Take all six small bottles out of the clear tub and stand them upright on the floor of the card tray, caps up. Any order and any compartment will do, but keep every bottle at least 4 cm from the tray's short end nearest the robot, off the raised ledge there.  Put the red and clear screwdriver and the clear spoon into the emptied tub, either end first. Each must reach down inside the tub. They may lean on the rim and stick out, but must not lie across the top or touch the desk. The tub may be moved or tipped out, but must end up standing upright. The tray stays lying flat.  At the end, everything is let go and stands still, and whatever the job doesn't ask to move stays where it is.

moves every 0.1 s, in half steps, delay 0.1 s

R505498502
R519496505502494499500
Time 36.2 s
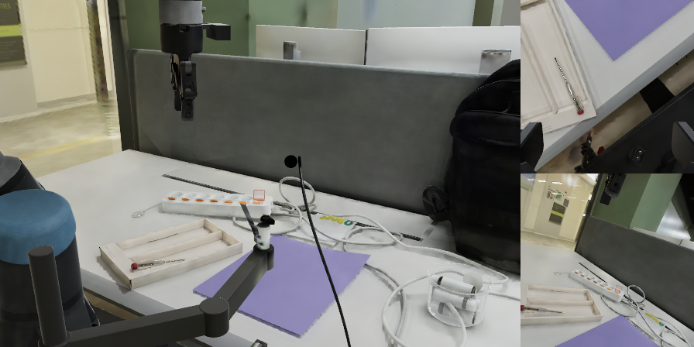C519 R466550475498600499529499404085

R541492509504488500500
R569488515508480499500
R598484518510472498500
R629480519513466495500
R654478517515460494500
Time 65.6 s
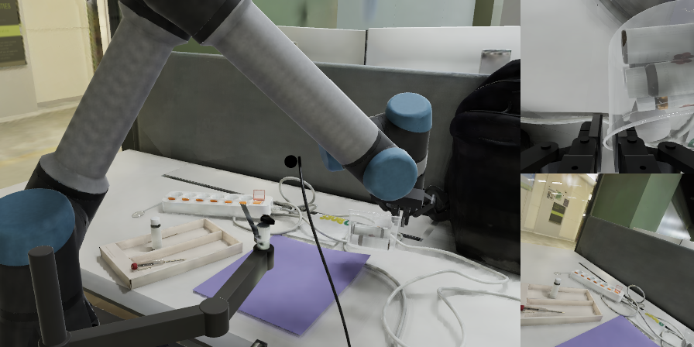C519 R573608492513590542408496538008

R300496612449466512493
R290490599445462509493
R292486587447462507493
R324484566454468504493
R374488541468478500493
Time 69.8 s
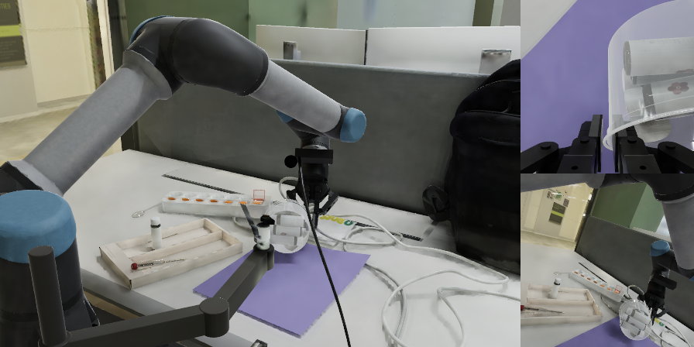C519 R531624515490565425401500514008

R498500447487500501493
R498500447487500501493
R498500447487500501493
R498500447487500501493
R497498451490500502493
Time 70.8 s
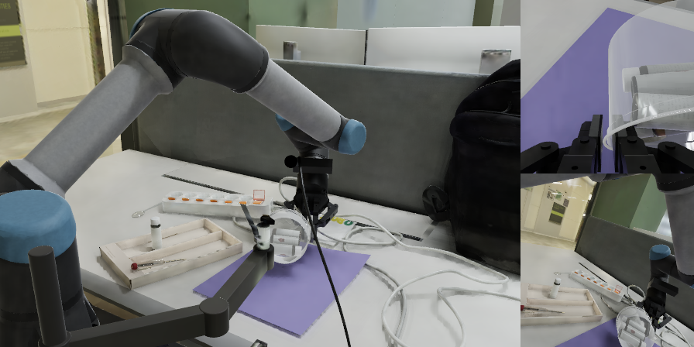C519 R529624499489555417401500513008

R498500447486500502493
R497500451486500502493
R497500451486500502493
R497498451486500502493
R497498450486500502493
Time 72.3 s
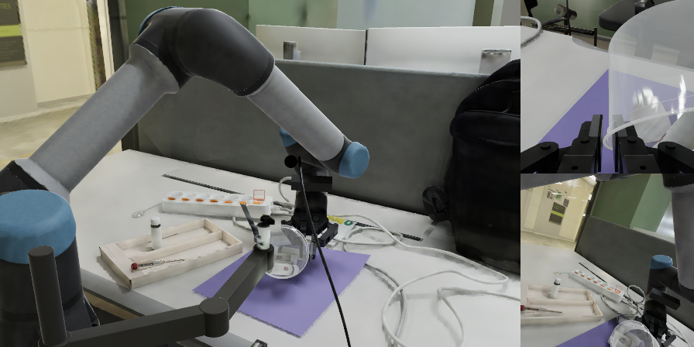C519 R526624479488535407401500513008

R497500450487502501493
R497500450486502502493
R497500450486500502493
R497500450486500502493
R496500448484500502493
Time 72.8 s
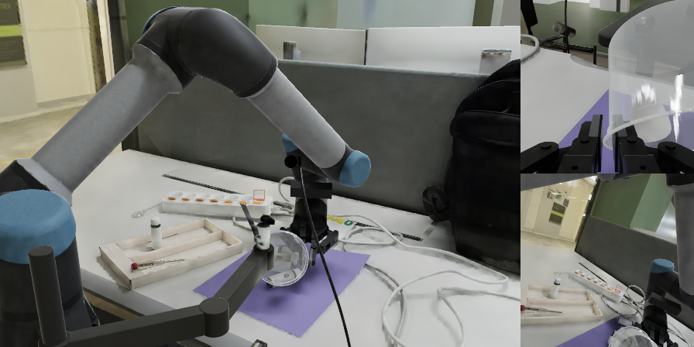C519 R525623472487529405401500513008

R496500448484500502493
R496502448484500502493
R495502450484502504493
R494496455488502503493
R496488458493502503493
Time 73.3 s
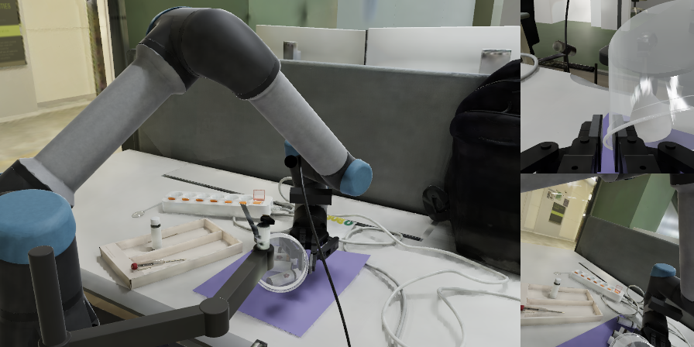C519 R524622464487520403401501513008

R495488467
R498478473501500502493
R500472478506500500493
R504466488523500497493
R507462495534500495493
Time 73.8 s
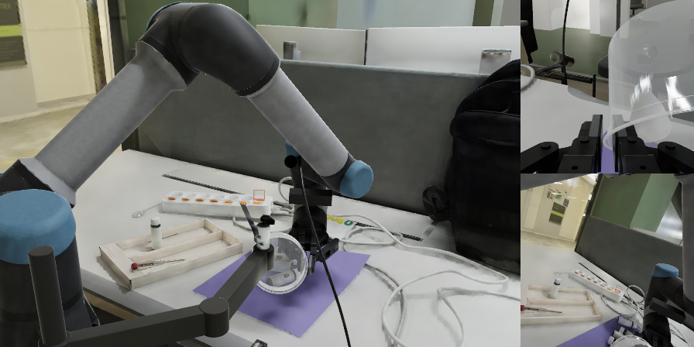C519 R523620460487520403401500513008

R508468499537500496493
R510468504545500494493
R513468505552500494493
R510474504541500494493
R511474506547502494493
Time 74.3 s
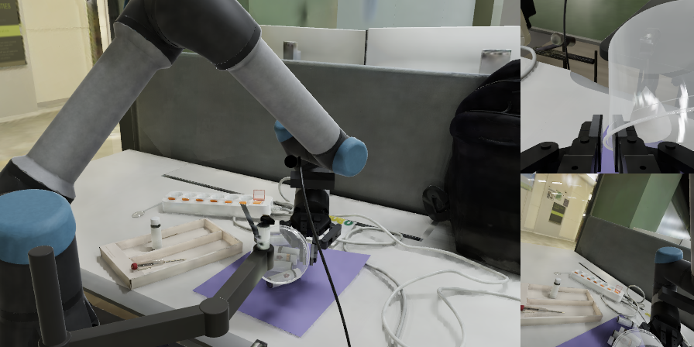C519 R525614460488541410401500513008

R514472507551502492493
R515470509557502492493
R515468511563500491493
R518474512568500492493
R519480514568500492493
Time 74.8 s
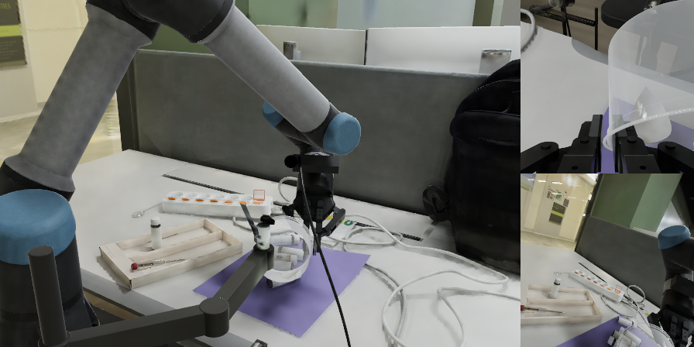C519 R526610462489563423401500514008

R519478514570500491493
R519476514569500489493
R519472514569500489493
R519470516569500489493
R519470516569498489493
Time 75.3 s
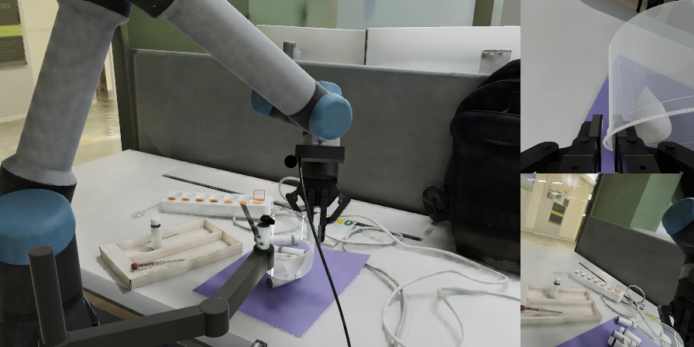C519 R528606464492586450401500514008

R519472516569498489493
R519474516569498489493
R519476516569500489493
R515482511553500491493
R512488508536500494493
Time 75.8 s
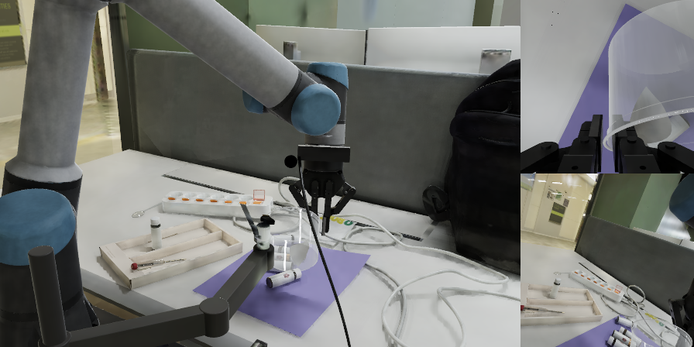C519 R530602466497598483401500514008

R508494503521500498493
R504498500510500498493
hold
hold
hold
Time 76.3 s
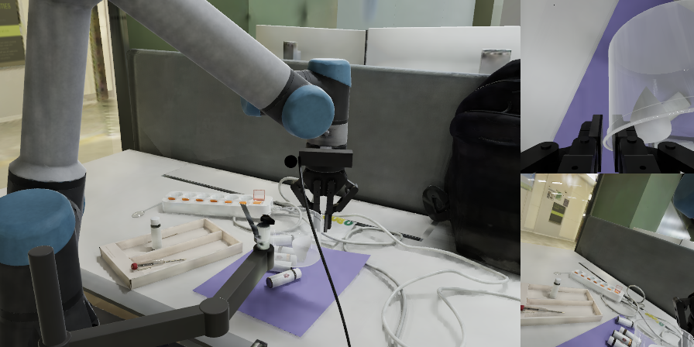C519 R531601467499600495401500514008

hold
hold
hold
hold
hold
hold
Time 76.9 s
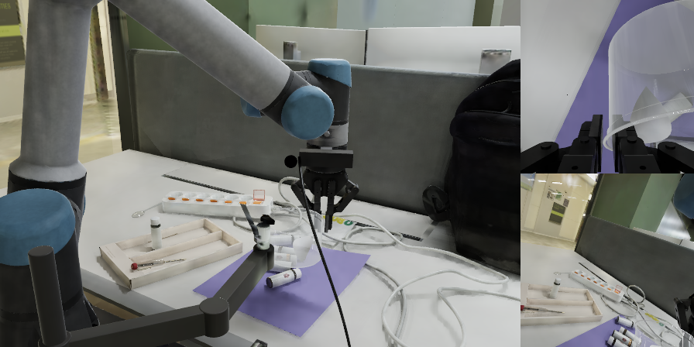C519 R532601467500600495401500514008

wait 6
R512502504504502500493
R542508507514510497493
R587514512529520492493
R642520513545530488493
R697522506562540481493
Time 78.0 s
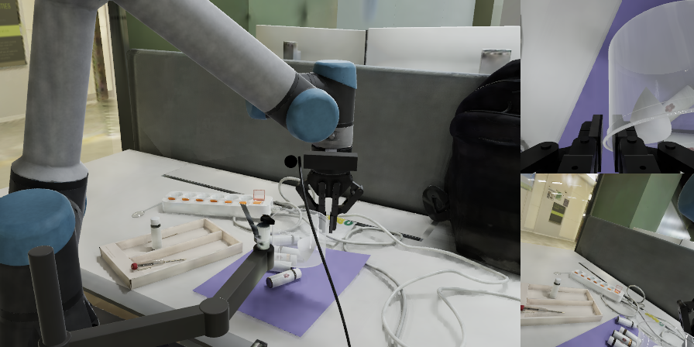C519 R536602468500600500401500517008

R742518490574548476493
R773510466585550470493
R718504463567540475493
R721496438568538472493
R715488412567536468493
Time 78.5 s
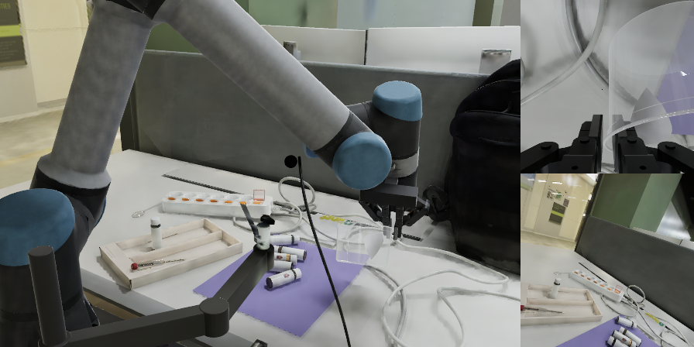C519 R569605467515593534408501539008

R713480391570534465493
R698476376567530464493
R664476379557524466493
R618480398543518474493
R574486427527512482493
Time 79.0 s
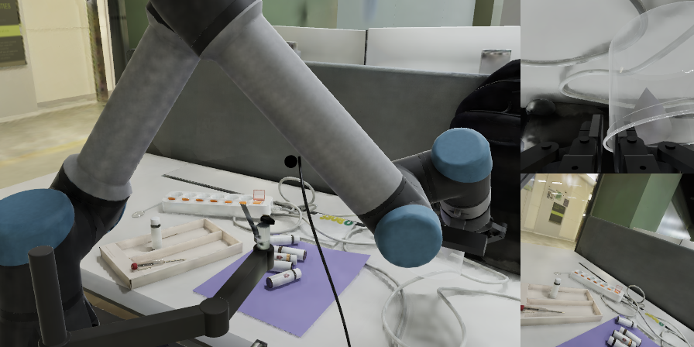C519 R598603453537573558416500554008

R541490453515506489493
R522494474508504494493
R511496485
R507498491
R503498492
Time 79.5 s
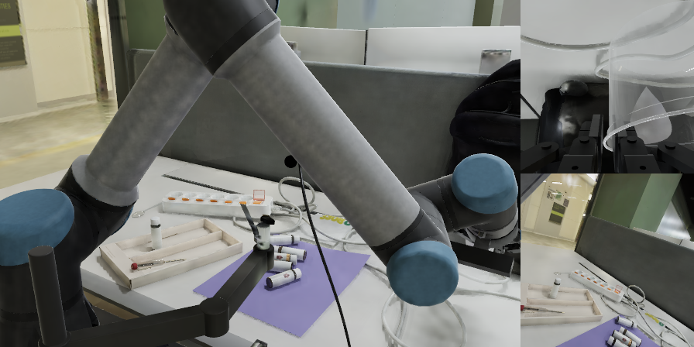C519 R605601447543565563418499557007

R502500495
R500500496
hold
hold
hold
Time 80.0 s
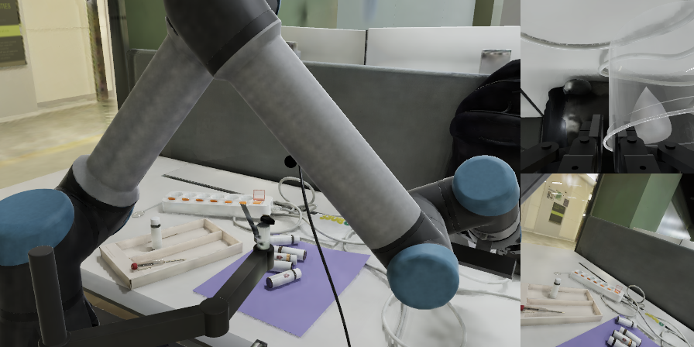C519 R606601446544564563418499557007

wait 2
R499512503
R499524503
R499536503
R499544503
R499550503
R499552503
R499548503
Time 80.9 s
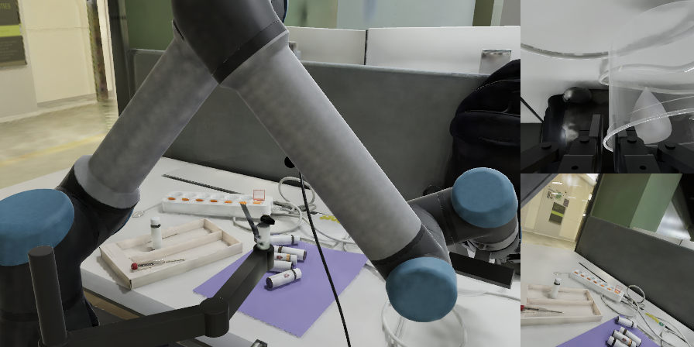C519 R606606446544564563418500557007

R499548503
R499548503
R499550503
R499550503
R499552503
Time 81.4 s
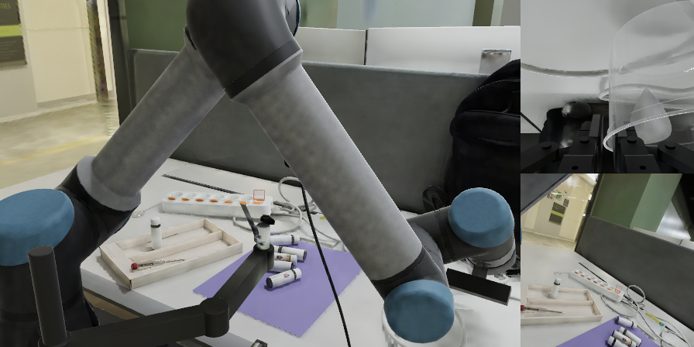C519 R606614446544564563418499557007

R499552503
R499546503
R499538503
R499528503
R501520502
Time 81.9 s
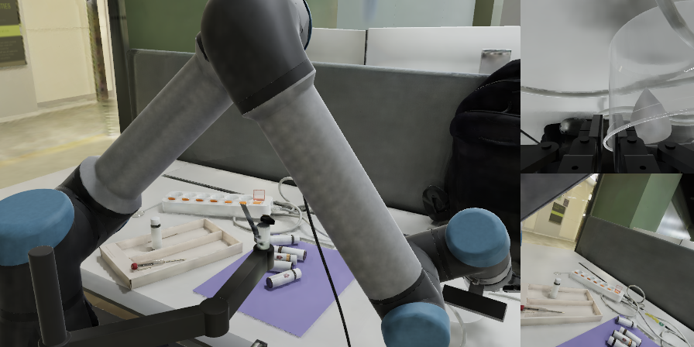C519 R606620446544564563418499557007

R501514502
R501508502499500498519
R501506502500500500519
R501504502500500500519
R501504502500500500519
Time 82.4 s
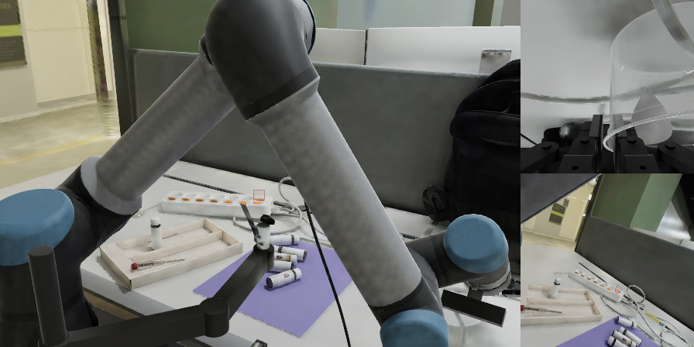C519 R606622446544564563418500557017

R501502502500500500510
hold
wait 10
R499488498
R499476498
R499464498
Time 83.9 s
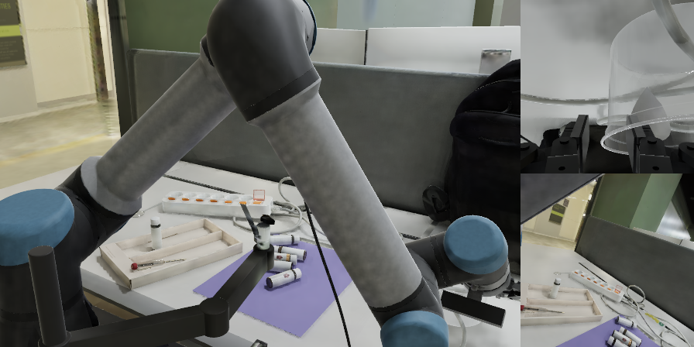C519 R606622446544564563418500557026

R499456498
R497450499
R497454499
R497456499485498511500
R497458497471498518500
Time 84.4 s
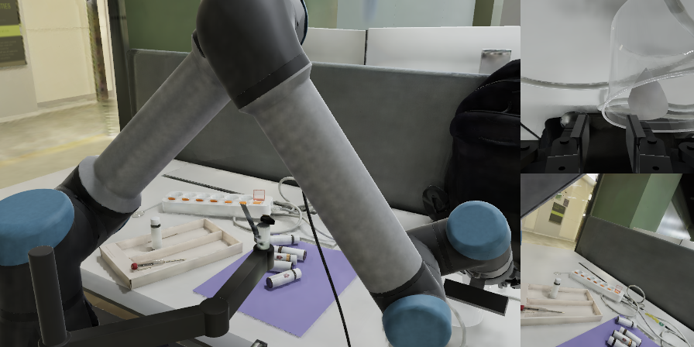C519 R606616446544564563418500557026

R497460497459496527500
R497458497450496531500
R497464497460496525500
R496472500471498518500
R497480499482498509500
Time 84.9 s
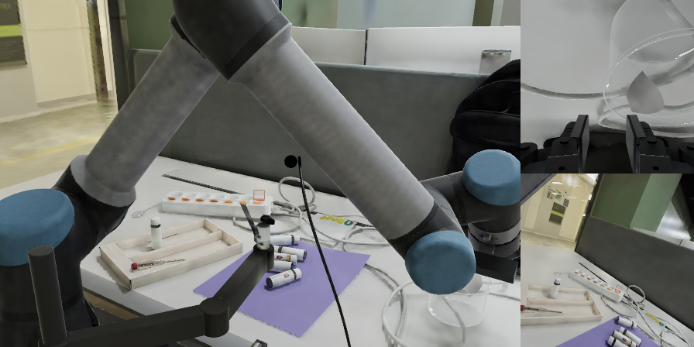C519 R606611445533581549417500556026

R497486499492500506500
R500490500
R500492500
R500494500
R500496500
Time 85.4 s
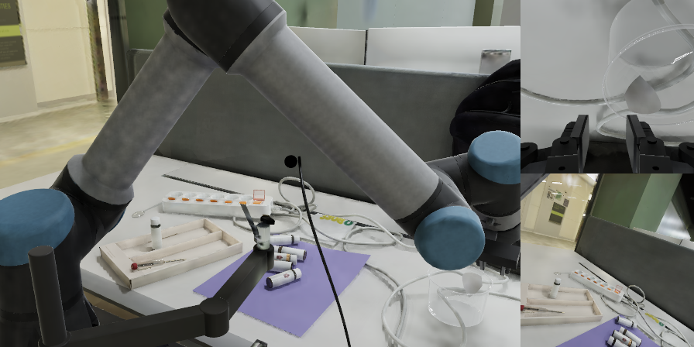C519 R605610445531584545417500556026

hold
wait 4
R497502510
R488504539500498504500
R472506585499498509500
R452510641498496516500
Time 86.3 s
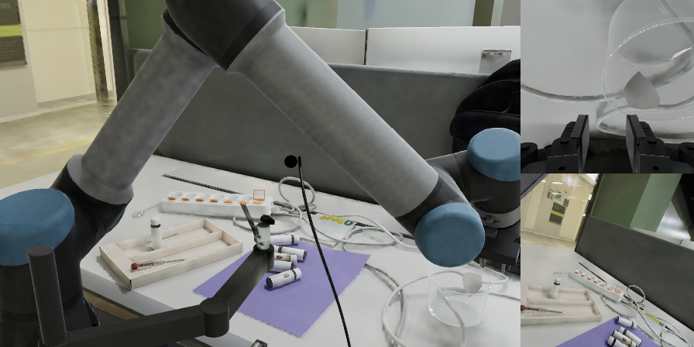C519 R605609447531584546417500556026

R425510697496496523500
R394512749494494528500
R409508706495496524500
R381508737492496527500
R345508765488494529500
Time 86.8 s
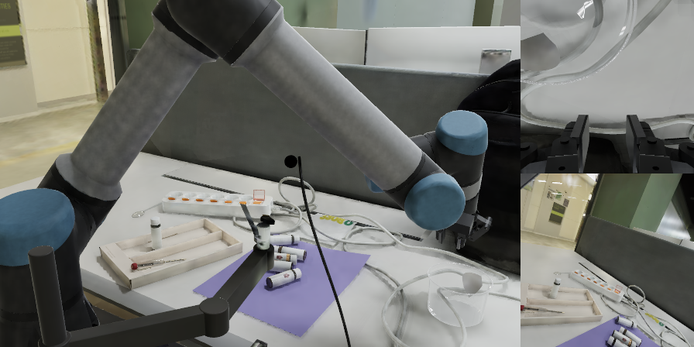C519 R594611475520587545416491554026

R368506716490496523500
R327508748486496525500
R364504681488496518500
R316506716484496519500
R356502660487496516500
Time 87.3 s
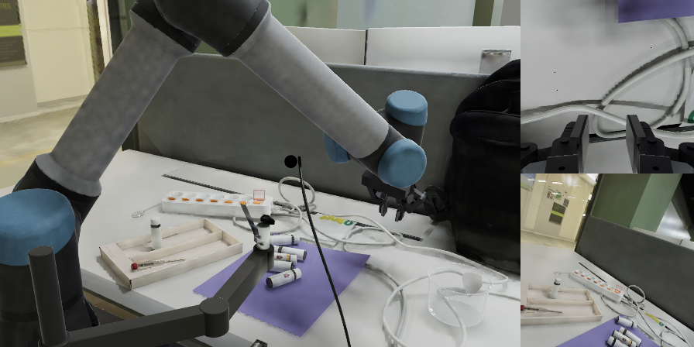C519 R573612509508591540417483553026

R298504699482496518500
R342502651486498514500
R281502683480496515500
R327500638483498511500
R264500663479496511500
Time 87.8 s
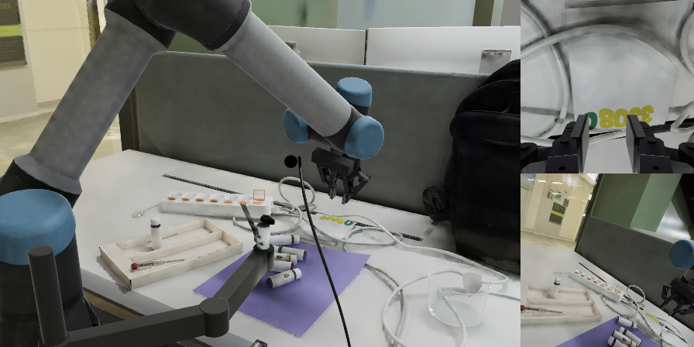C519 R547613536499594533418480553026

R314498621481498508500
R253498642477496507500
R309498604483498505500
R249498616478496505500
R305496584484498502500
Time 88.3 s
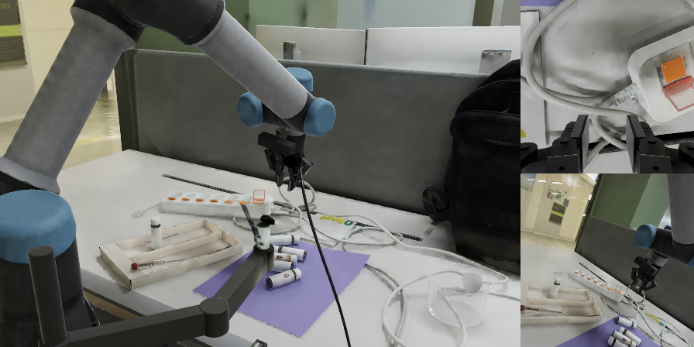C519 R515613556494597523418482554026

R252496591479498502500
R309496565483498501500
R260494568480498498500
R225492561479496496500
R272492546482496494500
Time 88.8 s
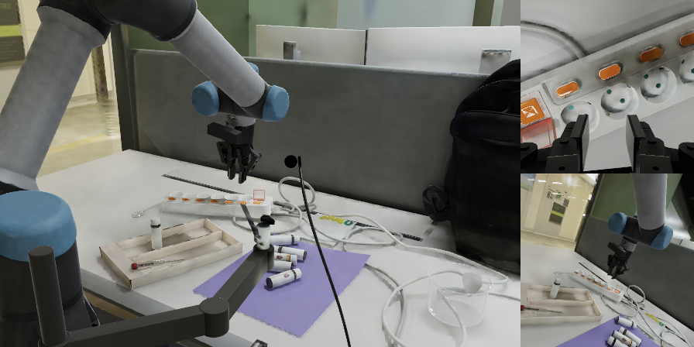C519 R478613570493599513417487555026

R250492538482496492500
R248490523484496492500
R246490513483498490500
R261490503485498489500
R298490496487498490500
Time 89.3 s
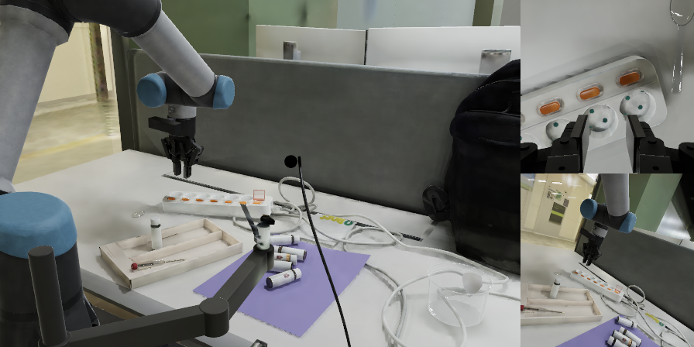C519 R444612575496600504416494554026

R351492494493498492500
R403492494495498493500
R445494497
R471496499
R487496499
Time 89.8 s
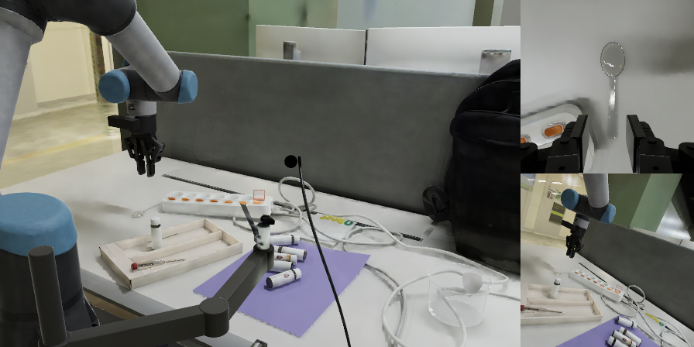C519 R422611574499600500416499554026

R496498500
hold
hold
hold
hold
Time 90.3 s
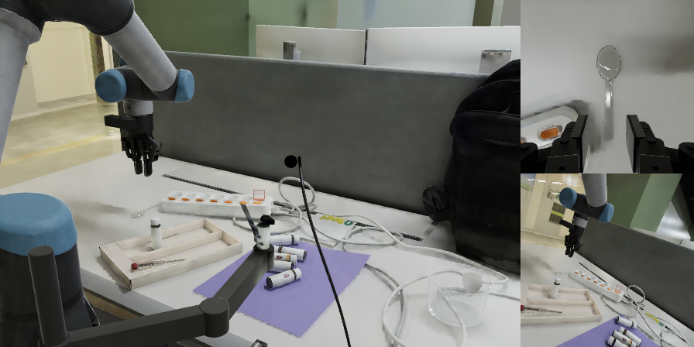C519 R421611574500600500415500553026

hold
R500512500501500502494
R500524500501500502494
R501536502500500500494
R500548500
R500556500
R499560498
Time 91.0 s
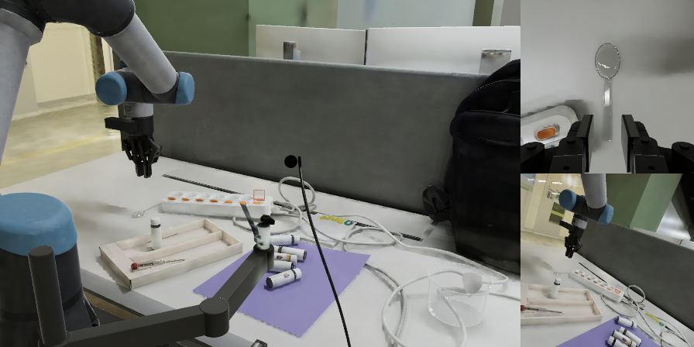C519 R421613575500600501415500553020

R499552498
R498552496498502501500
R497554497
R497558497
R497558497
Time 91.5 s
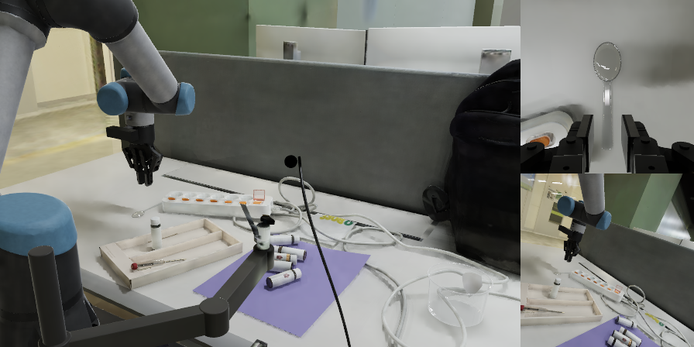C519 R421619575501600501416500554020

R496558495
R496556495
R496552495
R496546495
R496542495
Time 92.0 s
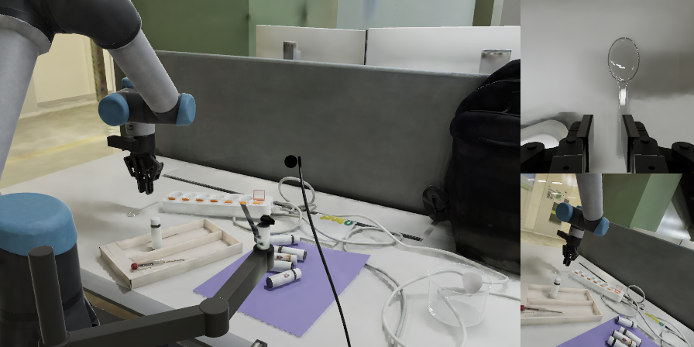C519 R421625575501600501416500554020

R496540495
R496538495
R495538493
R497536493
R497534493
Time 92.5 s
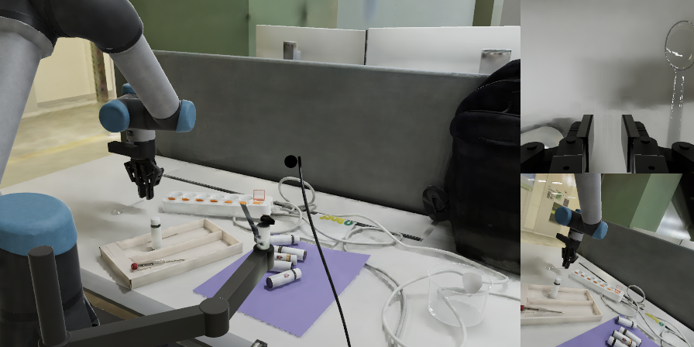C519 R421629576501600501416500554020

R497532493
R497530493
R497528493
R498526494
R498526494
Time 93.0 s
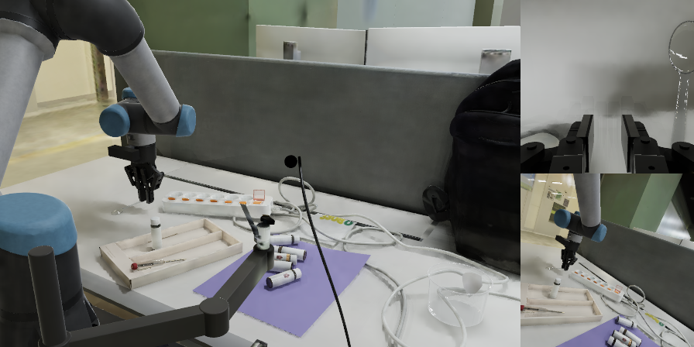C519 R421632575501600501416500554020

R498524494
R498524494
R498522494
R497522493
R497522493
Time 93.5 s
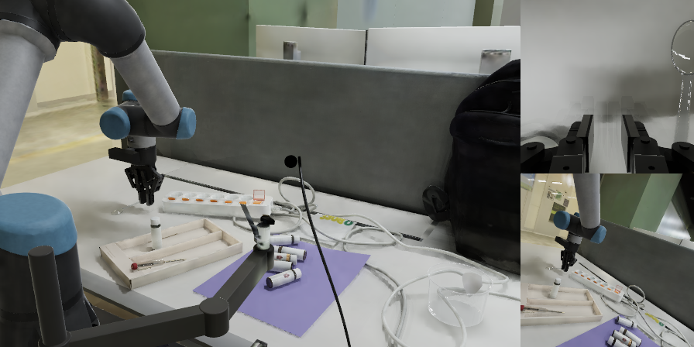C519 R421633576501600501416500554020

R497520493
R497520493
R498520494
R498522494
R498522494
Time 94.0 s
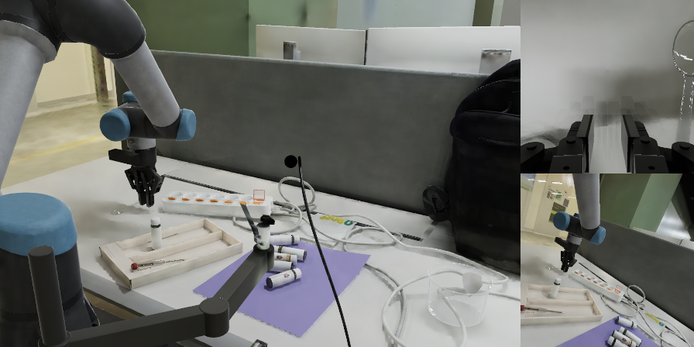C519 R421634575501600501416500554020

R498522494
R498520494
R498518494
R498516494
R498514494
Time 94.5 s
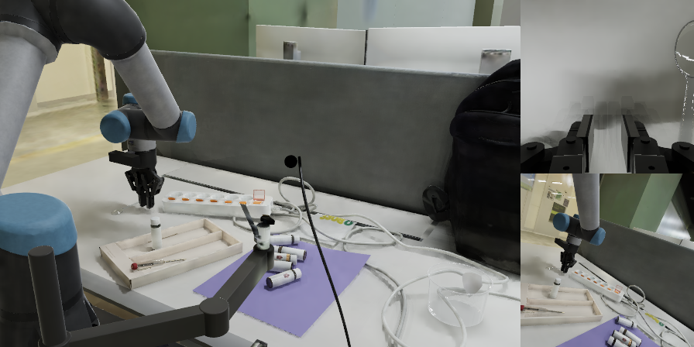C519 R421636575501600501416500554020

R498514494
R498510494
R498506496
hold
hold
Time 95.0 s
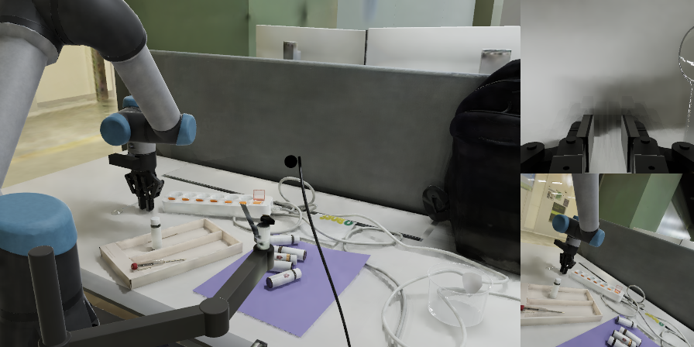C519 R421637575500600500416500554020

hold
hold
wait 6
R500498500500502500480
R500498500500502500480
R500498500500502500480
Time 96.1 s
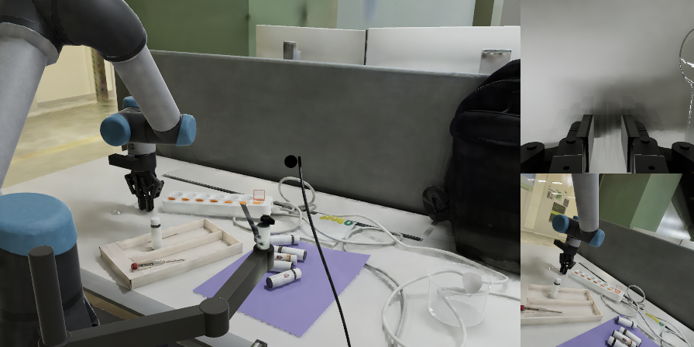C519 R421638574500600500416500554020

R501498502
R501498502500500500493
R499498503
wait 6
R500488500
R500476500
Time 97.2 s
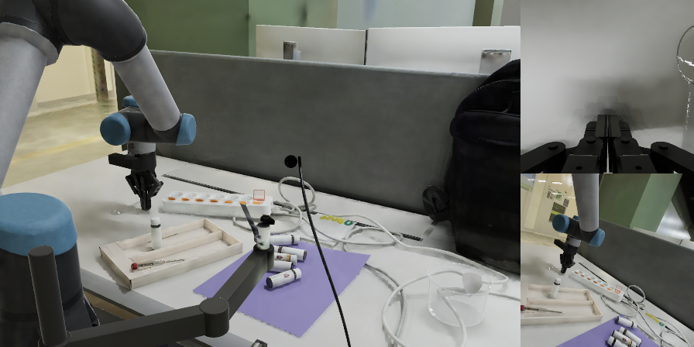C519 R420637575500600500416500555001

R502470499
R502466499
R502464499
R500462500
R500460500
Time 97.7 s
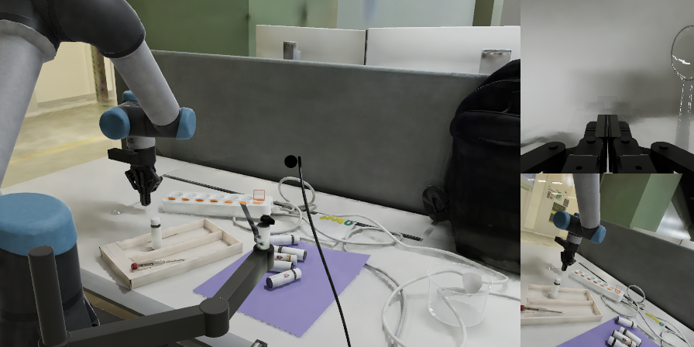C519 R420633575500600499416500555001

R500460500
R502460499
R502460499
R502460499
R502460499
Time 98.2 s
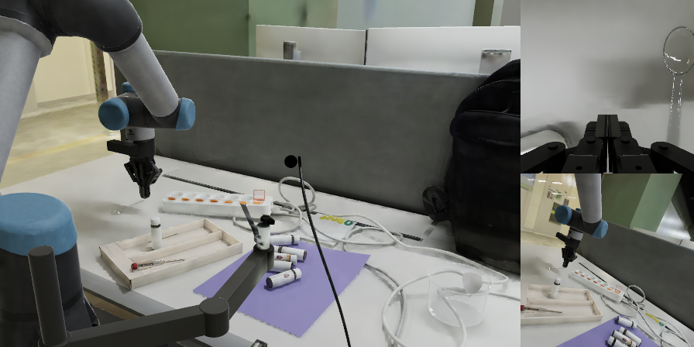C519 R420627575500600499416500554001

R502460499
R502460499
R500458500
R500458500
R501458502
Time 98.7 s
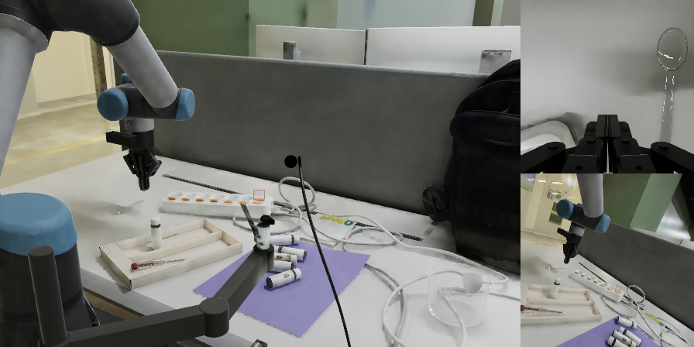C519 R420621575500600499416500554001

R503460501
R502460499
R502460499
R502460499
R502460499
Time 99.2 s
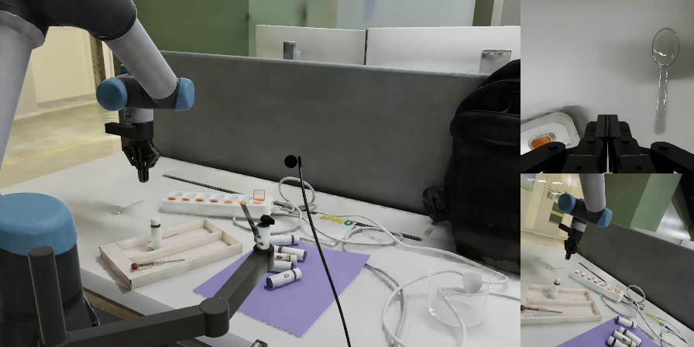C519 R420615575500600499416500554001

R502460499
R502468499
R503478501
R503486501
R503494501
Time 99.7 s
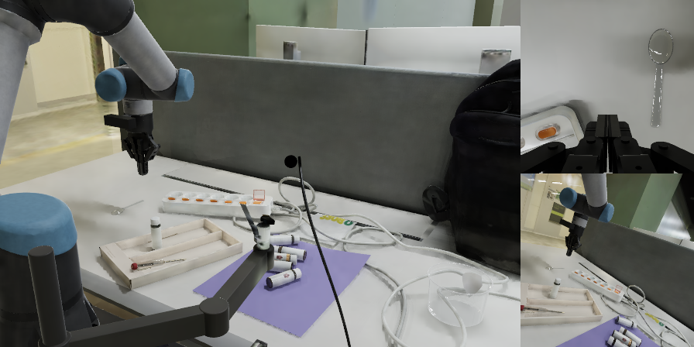C519 R420610575500600499416500554001

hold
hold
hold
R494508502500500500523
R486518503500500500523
